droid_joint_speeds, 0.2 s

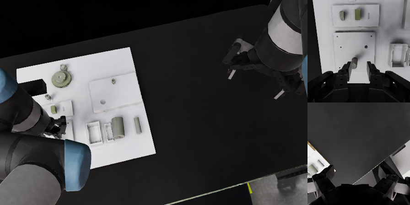R joints -205 -117 116 -90 -89 17, 334 -251 306, 1 1 -100, -67 -74 -2, 85. L joints -204 -90 131 -130 -90 -22, 417 214 91, 0 0 -100, -3 -100 0, 31. Camera 149 4 760, 40 -11 -91, -26 -96 0

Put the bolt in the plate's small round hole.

[0.00, 0.00, 0.00, 0.00, 0.00, 0.00, 0.00, -0.26, 0.45, -0.47, 0.02, 0.00, -0.26, 0.63]
